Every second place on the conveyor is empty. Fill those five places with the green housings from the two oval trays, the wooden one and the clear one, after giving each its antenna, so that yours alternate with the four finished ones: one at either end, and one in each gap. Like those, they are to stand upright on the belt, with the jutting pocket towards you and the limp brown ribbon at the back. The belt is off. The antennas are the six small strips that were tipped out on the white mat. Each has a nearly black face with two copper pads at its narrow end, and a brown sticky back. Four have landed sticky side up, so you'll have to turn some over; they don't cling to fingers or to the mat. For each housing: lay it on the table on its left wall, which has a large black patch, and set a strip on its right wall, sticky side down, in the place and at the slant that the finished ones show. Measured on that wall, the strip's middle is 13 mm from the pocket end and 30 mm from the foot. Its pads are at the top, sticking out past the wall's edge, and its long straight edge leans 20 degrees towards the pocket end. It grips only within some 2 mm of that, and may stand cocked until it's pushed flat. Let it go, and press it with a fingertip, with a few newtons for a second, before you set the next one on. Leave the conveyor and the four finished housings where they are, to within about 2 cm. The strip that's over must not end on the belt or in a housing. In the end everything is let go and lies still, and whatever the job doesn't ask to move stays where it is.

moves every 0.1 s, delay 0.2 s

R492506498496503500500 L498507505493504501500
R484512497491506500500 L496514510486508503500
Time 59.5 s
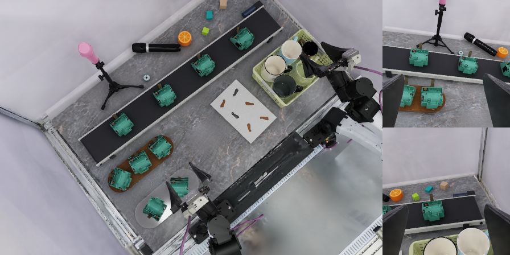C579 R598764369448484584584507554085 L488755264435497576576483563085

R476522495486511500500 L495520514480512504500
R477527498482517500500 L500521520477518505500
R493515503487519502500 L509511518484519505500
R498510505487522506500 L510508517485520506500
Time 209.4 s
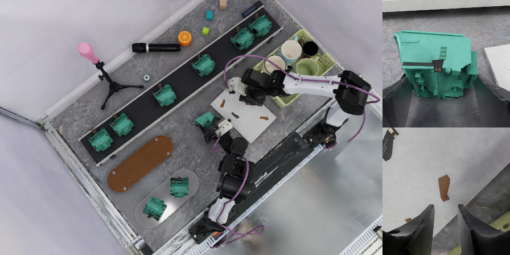C579 R559842343467594501514504599027 L514841322441515579580503559065

R491496499503493504500 L502498501
R492494499503494504500 L501498501
R492491500502496504500 L501498501
R492490499502496504500 L501498501
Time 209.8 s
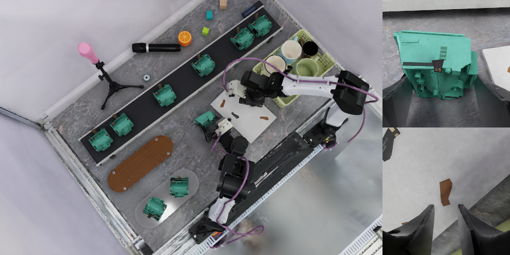C579 R558844343466594501509502600027 L514841322441515579580502560065

R492489499502497504500 L501498501
R492490499502497503500 L501498501
R492490500502497503500 L501498501
R493490501502498503500 L501498500
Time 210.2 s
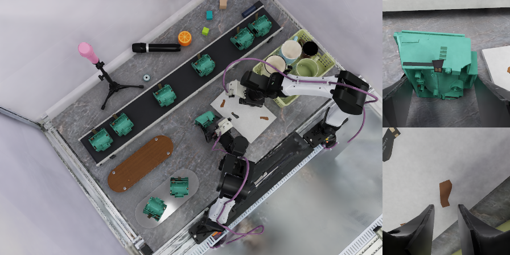C579 R558844343466594501507502600027 L515841323440515579580502560065

R494490502501499503500 L501498500
R494490502501500503500 L501498500
R494491502501500503500 L501498500
R495492502 L501498500
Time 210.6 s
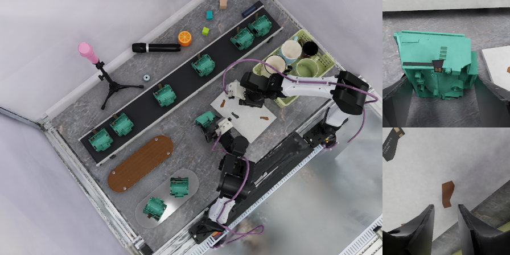C579 R558844342466594501505501600027 L515841323440515579580502560065

R498494501
R499496500
R500498500
hold
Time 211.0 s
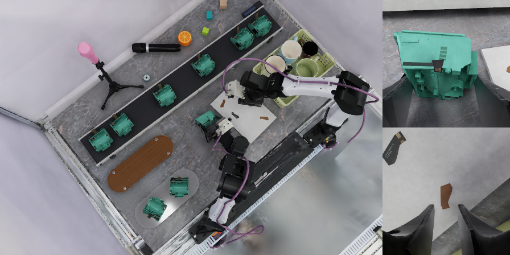C579 R556842343464593502505500600027 L515841323440515579580502560065

hold
hold
hold
L499498501
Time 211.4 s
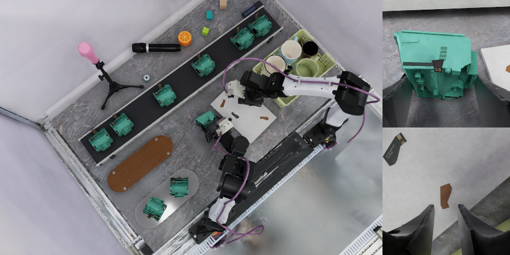C579 R556842343463593502505500600027 L515841323441516579580502560065

L499498500
L499499500
L498499500
hold
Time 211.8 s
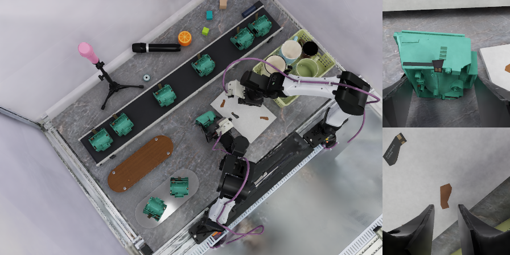C579 R556842343463593502505500600027 L515841323441516579580502559065

hold
R499505500 L498499500501499500519
R498509500 L499499500501499500519
R496511500500499499500 L499499500501500500517
R495513500
R495516500
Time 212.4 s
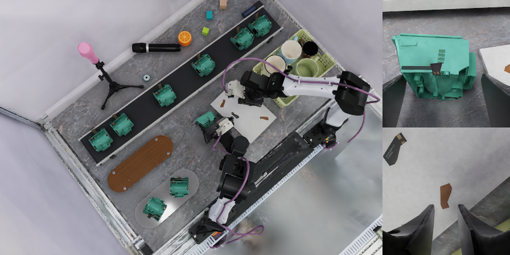C579 R556842343463593502505500600027 L515841323441515579580502559082

R496518501
R496519501 L500502499
R497518500 L500502499
R499517500 L500503499
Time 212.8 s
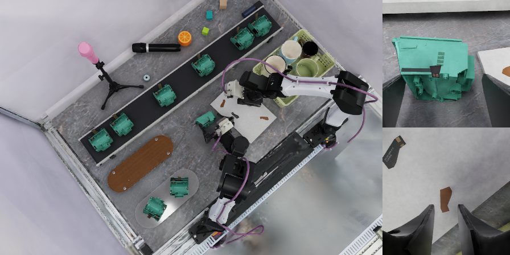C579 R555843343463593502505500600027 L515840323441514580580500559082

R502516499 L499503498
R503516498 L499503498
R504516498 L500503499
R504516498
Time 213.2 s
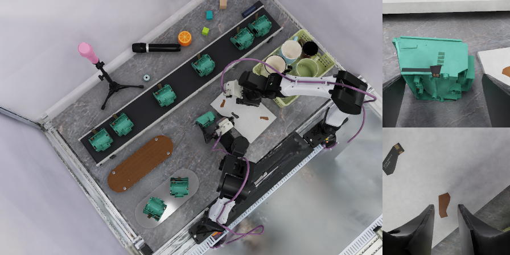C579 R554844344462592502505500600027 L515840323441514580580501559082

R505515498
R504510498
R501504499
hold
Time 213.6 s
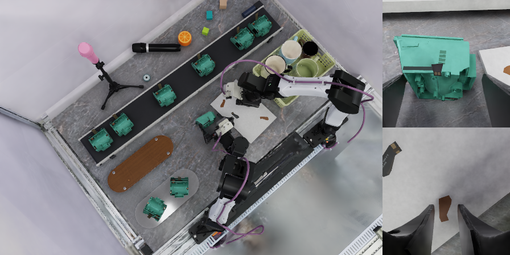C579 R555847343464593501504500600027 L515840323441515580580501559082

hold
hold
hold
hold
